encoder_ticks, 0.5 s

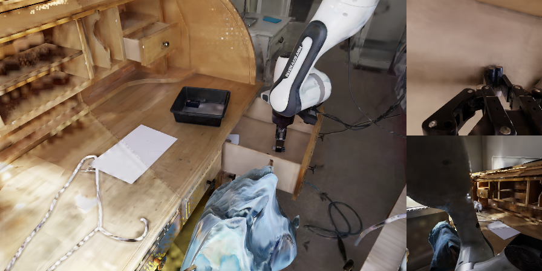R joints -16 49 -2 -117 -1 166 -44, 509 -164 -141, -4 -2 -100, -50 87 0, 19. Camera 148 613 525, 55 -58 -60, -73 -69 0
1871,2609,2030,712,2039,3938,1543,19

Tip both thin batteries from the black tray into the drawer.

1865,2604,2041,720,2065,3941,1513,1
